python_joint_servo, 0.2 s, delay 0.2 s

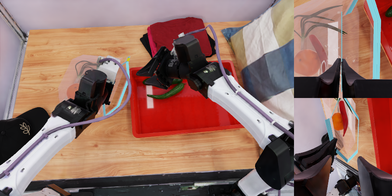R joints 28 100 83 -23 -22 66, 376 5 216, 45 67 -59, -22 -55 -80, 43. L joints -30 82 58 -15 -15 4, 368 147 166, 79 -15 -59, -34 -92 -21, 2. Camera 11 17 866, 40 -2 -92, -5 -100 0
right.servo_j([0.495, 1.741, 1.450, -0.394, -0.387, 1.145])
right.gripper.move(0.043)
left.servo_j([-0.523, 1.424, 1.020, -0.255, -0.264, 0.067])
left.gripper.move(0.002)

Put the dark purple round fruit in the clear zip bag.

right.servo_j([0.394, 1.722, 1.462, -0.679, 0.147, 0.984])
right.gripper.move(0.054)
left.gripper.move(0.000)
